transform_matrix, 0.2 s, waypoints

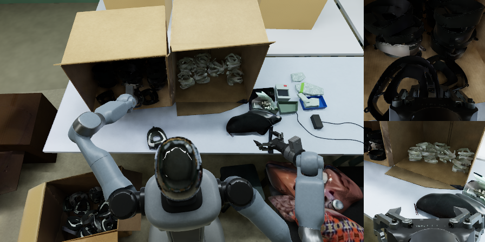R 306 -451 259, 76 30 -57, 38 -92 3, 103. L 764 216 97, 65 -12 -75, -18 -98 0, 40. Camera -189 -1 1303, 52 -4 -85, -11 -99 -2
right matrix: 0.519 0.382 0.764 0.306 0.241 -0.923 0.298 -0.451 0.820 0.030 -0.572 0.259; gripper: 0.103
left matrix: 0.736 -0.184 0.651 0.764 -0.136 -0.983 -0.124 0.216 0.663 0.003 -0.749 0.097; gripper: 0.040

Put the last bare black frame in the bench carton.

left matrix: 0.740 -0.089 0.666 0.793 -0.065 -0.996 -0.061 0.240 0.669 0.002 -0.743 0.098; gripper: 0.025
